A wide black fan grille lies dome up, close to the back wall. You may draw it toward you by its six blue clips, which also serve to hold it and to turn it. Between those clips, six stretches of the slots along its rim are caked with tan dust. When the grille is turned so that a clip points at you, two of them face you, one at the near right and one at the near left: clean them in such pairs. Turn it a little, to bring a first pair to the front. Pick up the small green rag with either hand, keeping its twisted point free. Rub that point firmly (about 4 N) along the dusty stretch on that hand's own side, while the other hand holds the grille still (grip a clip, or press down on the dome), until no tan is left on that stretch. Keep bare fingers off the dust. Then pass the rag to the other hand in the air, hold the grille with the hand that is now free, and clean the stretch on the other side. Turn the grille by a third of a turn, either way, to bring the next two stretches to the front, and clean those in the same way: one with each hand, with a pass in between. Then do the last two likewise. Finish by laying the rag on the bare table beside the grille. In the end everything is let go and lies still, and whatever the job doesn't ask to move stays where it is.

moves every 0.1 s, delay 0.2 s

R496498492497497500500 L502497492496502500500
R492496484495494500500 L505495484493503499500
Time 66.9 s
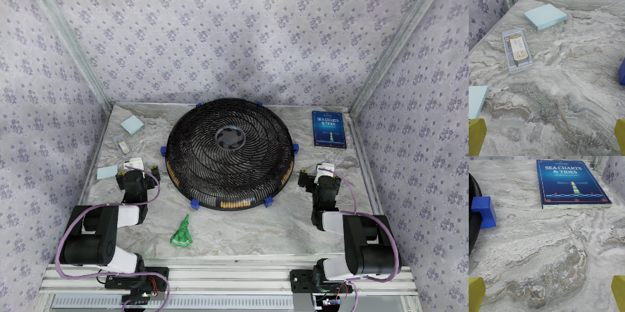C559 R586725367523542588597491479093 L411728370473545585596507527093

R478491464488485499500 L514487462483508498500
R465488448481478499500 L522484443475512498500
R447496436473470498471 L536491426463516498460
R432511429464465497471 L548503418454518497460
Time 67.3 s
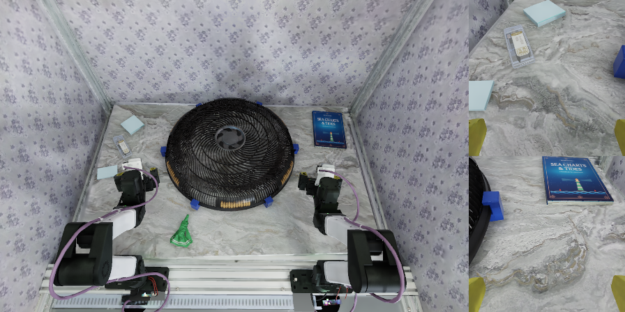C559 R582719360516546588599490488093 L413722362476551583597507523093

R422524433458463496485 L559518414447520498473
R421524438458464495500 L562525407443519498492
R431523450464469495500 L564528411444516499500
R442522462469475496500 L563526419447513500500
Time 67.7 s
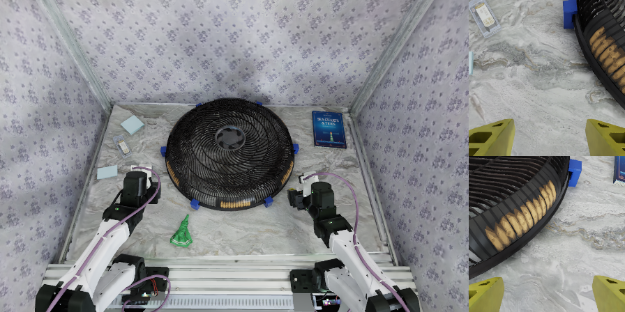C559 R561719346489566574597489523065 L429718346493574567600510500048

R465516475478485497500 L554522436455509501500
R479506486487492499500 L545519449462506501500
R491498492494497501500 L527509466474501500500
R494495496496499502500 L516500478484499499500
